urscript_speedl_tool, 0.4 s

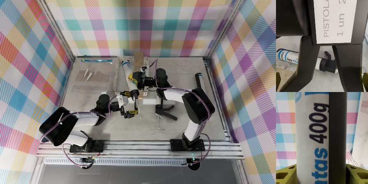R -52 730 517, -99 0 13, 0 100 1, 49. L -30 810 404, 96 13 26, 25 5 -97, 100. Camera 980, -1 86 51, 100 1 0

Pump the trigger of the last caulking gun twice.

speedl(in_tool([-0.001, 0.000, 0.001, 0.00, 0.00, 0.00]), a=5) # right
rq_move(240) # right
speedl(in_tool([0.002, 0.001, -0.001, 0.00, 0.00, 0.00]), a=5) # left
rq_move(0) # left
